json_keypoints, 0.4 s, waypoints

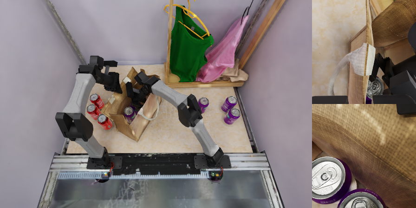R 335 130 84, -16 68 -72, 98 21 -2, 74. L 345 208 213, 31 -52 -80, -40 -83 39, 3. Camera -159 -17 942, 50 3 -86, 0 -100 -3
{"right": {"points": [354.4, 48.6, 169.4, 289.0, 120.3, 84.6, 380.8, 140.0, 82.6]}, "left": {"points": [308.1, 270.8, 308.2, 340.3, 198.9, 217.1, 349.3, 217.8, 208.2]}}

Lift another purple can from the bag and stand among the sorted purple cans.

{"right": {"points": [355.6, 47.1, 171.3, 291.2, 119.4, 86.8, 381.3, 139.2, 85.4]}, "left": {"points": [307.3, 270.2, 305.7, 338.1, 200.0, 212.9, 345.9, 216.6, 205.0]}}
